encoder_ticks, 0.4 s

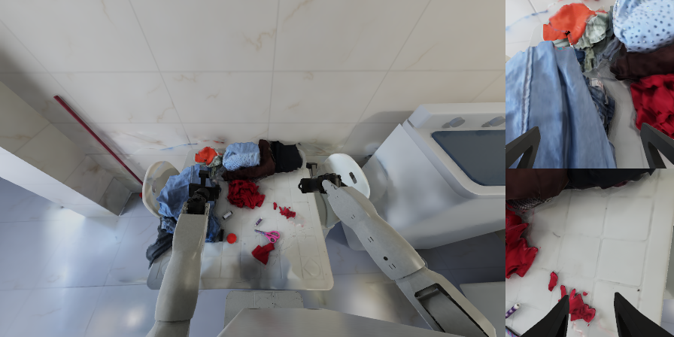R joints -11 -30 26 91 -61 -54 -22, 599 -183 185, 46 26 -85, 17 -96 -20, 39. L joints -7 8 1 -98 -1 41 1, 589 294 201, 78 8 -62, -1 -99 -15, 89. Torso joints -135. Base. Camera 161 61 930, 59 1 -81, 0 -100 -1
1926,1711,2347,3087,1351,1434,1799,39,1972,2143,2057,931,2041,2510,2055,89,-135,0,0,2048

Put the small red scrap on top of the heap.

1789,1657,2553,3003,1017,1442,1598,39,1972,2143,2057,931,2041,2510,2055,89,-135,0,0,2048
